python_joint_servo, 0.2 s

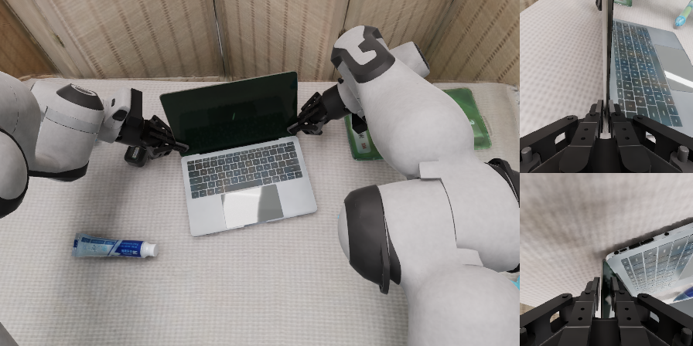R joints 15 55 -11 -79 62 110 21, 670 -7 49, -16 72 -68, -98 -3 20, 12. L joints 26 37 -9 -113 -56 122 81, 573 268 52, 12 -77 -63, -92 -32 21, 5. Camera 144 -18 886, 41 9 -91, 15 -99 -3
right.servo_j([0.262, 0.959, -0.193, -1.372, 1.083, 1.918, 0.371])
right.gripper.move(0.012)
left.servo_j([0.454, 0.639, -0.164, -1.971, -0.980, 2.136, 1.416])
left.gripper.move(0.005)

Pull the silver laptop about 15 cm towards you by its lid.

right.servo_j([0.277, 0.865, -0.186, -1.536, 1.106, 1.970, 0.315])
right.gripper.move(0.000)
left.servo_j([0.471, 0.576, -0.167, -2.076, -1.007, 2.149, 1.464])
left.gripper.move(0.000)
